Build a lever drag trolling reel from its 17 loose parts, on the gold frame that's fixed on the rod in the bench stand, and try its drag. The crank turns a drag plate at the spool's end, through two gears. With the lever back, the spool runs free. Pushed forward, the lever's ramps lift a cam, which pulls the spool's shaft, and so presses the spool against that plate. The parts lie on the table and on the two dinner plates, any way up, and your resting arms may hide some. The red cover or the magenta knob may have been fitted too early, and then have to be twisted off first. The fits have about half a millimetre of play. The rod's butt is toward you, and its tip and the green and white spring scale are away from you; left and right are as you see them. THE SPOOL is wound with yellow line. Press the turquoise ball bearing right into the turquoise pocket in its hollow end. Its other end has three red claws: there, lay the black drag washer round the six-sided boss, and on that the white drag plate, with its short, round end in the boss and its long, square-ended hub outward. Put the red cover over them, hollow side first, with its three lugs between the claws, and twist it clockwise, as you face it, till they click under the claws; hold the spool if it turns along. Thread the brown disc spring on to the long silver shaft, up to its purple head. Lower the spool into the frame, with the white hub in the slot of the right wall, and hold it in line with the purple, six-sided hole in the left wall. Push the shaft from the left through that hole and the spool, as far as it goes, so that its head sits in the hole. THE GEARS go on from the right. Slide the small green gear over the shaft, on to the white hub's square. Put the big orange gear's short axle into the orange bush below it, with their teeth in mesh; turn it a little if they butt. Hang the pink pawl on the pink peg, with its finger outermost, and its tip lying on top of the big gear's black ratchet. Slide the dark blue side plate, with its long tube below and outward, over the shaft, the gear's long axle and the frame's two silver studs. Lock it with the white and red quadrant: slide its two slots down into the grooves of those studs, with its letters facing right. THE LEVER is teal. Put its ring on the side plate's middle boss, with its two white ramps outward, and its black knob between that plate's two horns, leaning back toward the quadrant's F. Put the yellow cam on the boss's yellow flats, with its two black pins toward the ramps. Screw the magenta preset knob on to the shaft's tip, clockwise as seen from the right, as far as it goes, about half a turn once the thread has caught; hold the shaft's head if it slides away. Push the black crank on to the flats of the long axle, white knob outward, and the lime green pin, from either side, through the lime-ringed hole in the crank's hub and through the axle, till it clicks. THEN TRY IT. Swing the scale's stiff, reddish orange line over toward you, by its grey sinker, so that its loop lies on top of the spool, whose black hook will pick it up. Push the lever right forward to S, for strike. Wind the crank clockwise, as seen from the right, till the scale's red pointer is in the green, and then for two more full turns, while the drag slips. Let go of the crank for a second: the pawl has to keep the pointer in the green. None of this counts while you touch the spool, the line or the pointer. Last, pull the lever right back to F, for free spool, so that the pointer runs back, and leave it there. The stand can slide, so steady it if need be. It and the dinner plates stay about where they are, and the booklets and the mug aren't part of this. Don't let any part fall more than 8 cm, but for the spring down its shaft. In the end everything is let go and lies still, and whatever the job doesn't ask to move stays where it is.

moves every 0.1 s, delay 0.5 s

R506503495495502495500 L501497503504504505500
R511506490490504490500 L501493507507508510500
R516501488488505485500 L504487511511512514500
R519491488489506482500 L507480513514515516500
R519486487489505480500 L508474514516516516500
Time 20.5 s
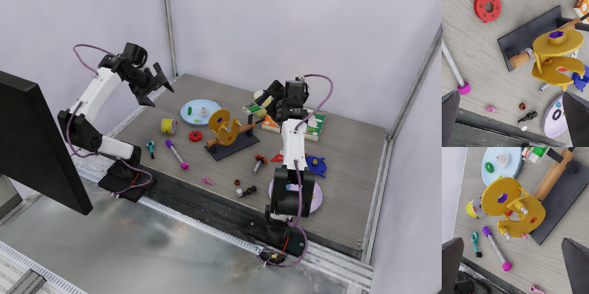C544 R541681486484539591572567484087 L451685512538574555582445517087

R518487486488505479500 L507472514517517516500
R519490485487505479500 L506472514517517516500
R520491484487505478500 L506473514518517517500
R521491482487505478500 L506474513517517517500
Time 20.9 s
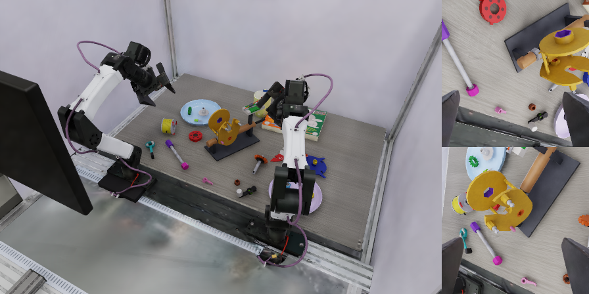C544 R544682484490549587576560475087 L453685513536575555588453508087

R522490482487506478500 L506475513517518517500
R520487485488505479500 L506472513517517516500
R518485487489505480500 L507472513517516515500
R517484488490504480500 L509472513516516514500
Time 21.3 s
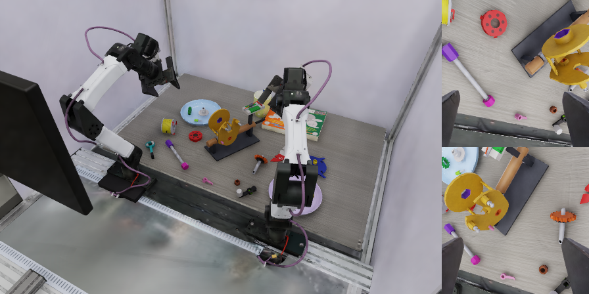C544 R549679481502558582584544467087 L458680516535573558593466488087

R518484487490504480500 L509473513516516514500
R515489488492504485500 L504478510512511510500
R512493491495503489500 L500484506509507507500
R509497492497502493500 L496489503506504504500
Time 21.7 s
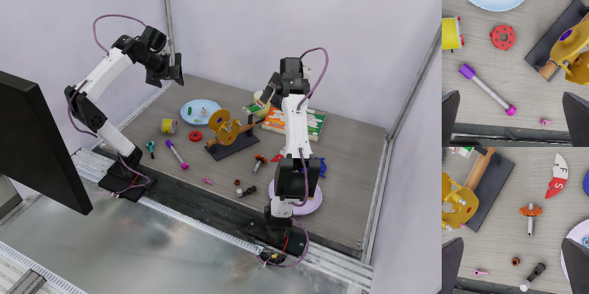C544 R553675478516565575588525460087 L462675519535571561593482468087

R506497495498501494500 L496489502505502502500
R504495497499500495500 L498489502505502501500
R504495498500500496500 L498488502505501500500
R503495499501500497500 L499490502504501500500
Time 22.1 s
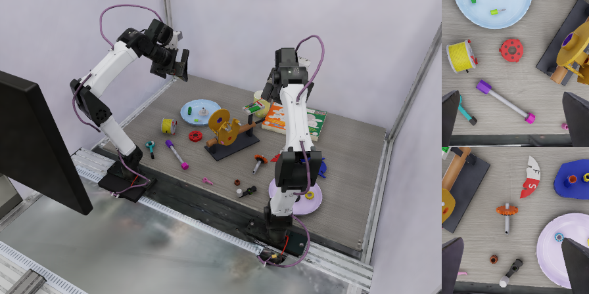C544 R557672476525568569589511456087 L465671521535569563590495456087

R502496500 L499493501
R501497500 L500497500
R500497500
R499498500
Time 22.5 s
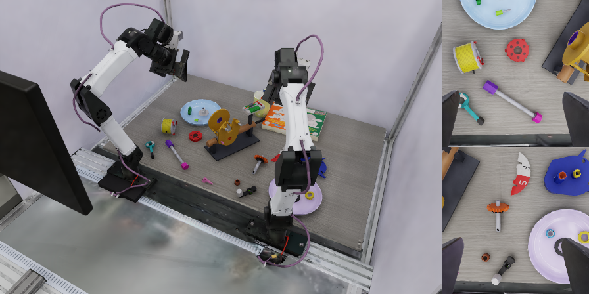C544 R558672474528568567589508455087 L464671521535568564589497454087

hold
hold
hold
hold
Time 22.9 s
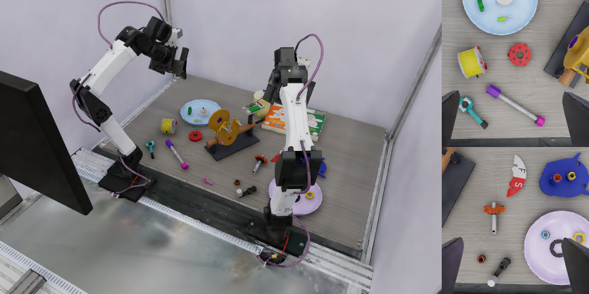C544 R559672474529568568589506455087 L464669522535566566589499454087

R497510497499493500500 L500509501498507504500
R495521494497487499500 L500518501497513509500
R495534488495483499500 L499528503494517512500
R496541486494481499500 L499536504492518515500
R497533491496484500500 L499536503491516513500
R496534493496484501500 L499537502491516514500
R495536493496483501500 L498536502491516513500
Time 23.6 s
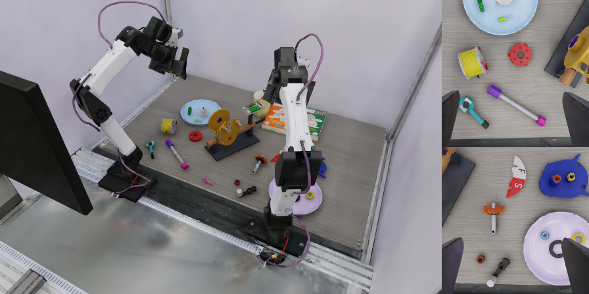C544 R558673473528568568591504459087 L464669521536567565587501451087

R496535493496485501500 L498533502492515512500
R497537490495486501500 L498536502491515512500
R498537490495486501500 L497537502491515513500
R499536490495488502500 L497534501491514511500
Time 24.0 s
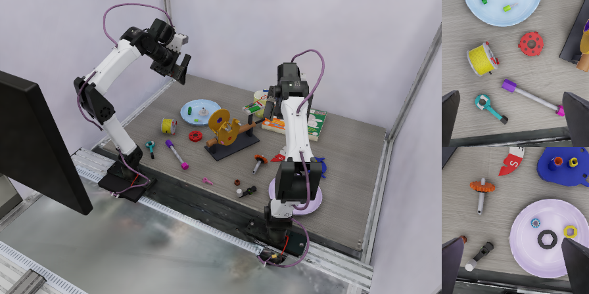C544 R557684467519573566596501471087 L463677523536574557579509439087

R498539488494488502500 L496535502490514512500
R497540488495487502500 L496536502490515512500
R496537489496487502500 L496534500490514511500
R497525494498490502500 L495539500489516513500
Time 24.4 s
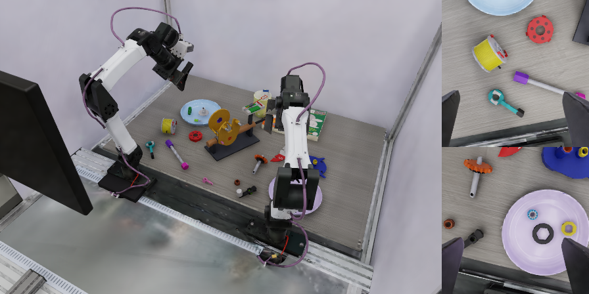C544 R557695462512577563598499483087 L462685524533580549570514430087

R496512501500493503500 L494541501488517515500
R496506505501496503500 L493545502487518516500
R496506504501497503500 L492547502487519517500
R497506503500498503500 L490547501487519518500
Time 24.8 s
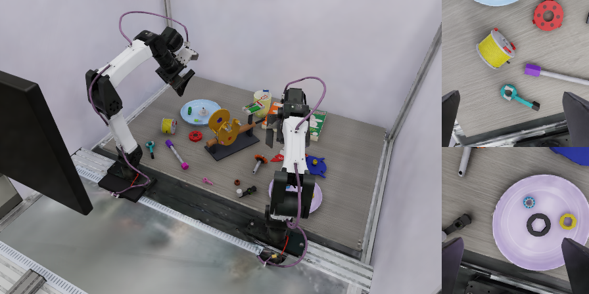C544 R557707456507582557600497492087 L461693526529586541559518421087

R497507503500498503500 L489545500487520518500
R498506502500499503500 L488545501487520518500
R498505501 L487545501487520519500
R499503501 L487545500487519519500
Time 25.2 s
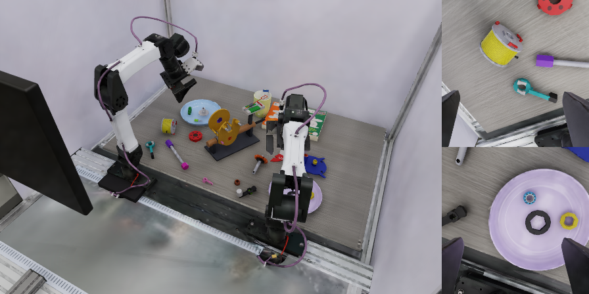C544 R557709455505582557600497496087 L460703528521593531543519412087

L487544500487519519500
L486544499487520520500
L486543499487520520500
L488532496490515515500
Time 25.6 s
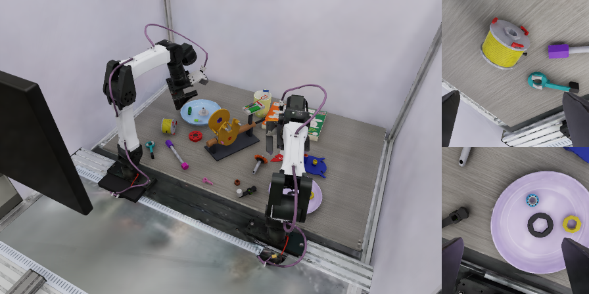C544 R556710456502582558600499497087 L458714530511597519523516404087

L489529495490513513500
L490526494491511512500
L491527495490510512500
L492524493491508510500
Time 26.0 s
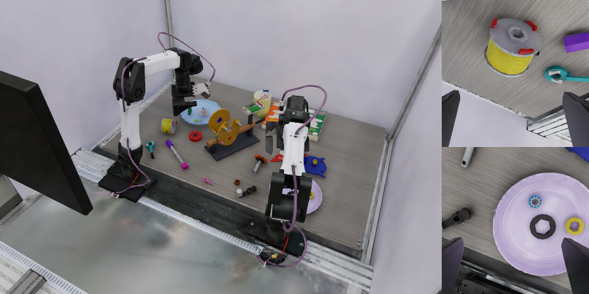C544 R556710456501581558600500498087 L455726532496599510505511401087

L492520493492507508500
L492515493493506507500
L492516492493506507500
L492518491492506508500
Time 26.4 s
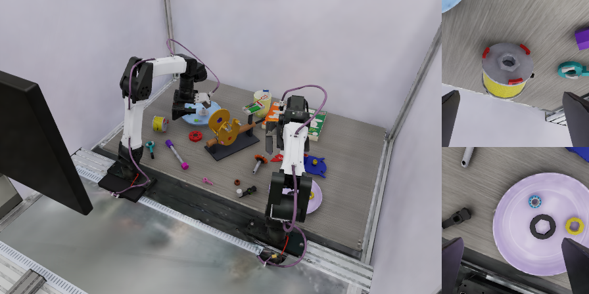C544 R556710456502582558600500498087 L454732533488599506492505400087

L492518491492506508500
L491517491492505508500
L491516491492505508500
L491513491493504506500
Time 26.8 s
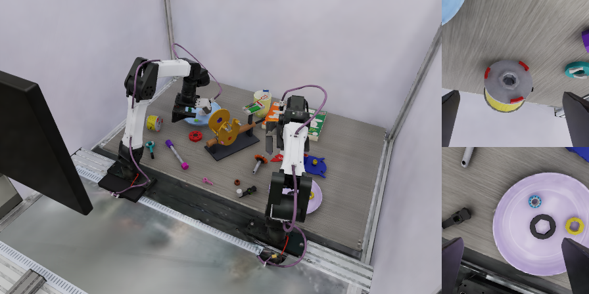C544 R556710456502582558600500498087 L453736534483598505487502401087

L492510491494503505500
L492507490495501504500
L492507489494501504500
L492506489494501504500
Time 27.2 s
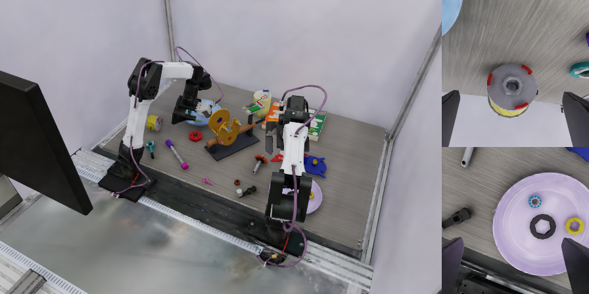C544 R556710456502582558600500498087 L453739534479598503482499402087

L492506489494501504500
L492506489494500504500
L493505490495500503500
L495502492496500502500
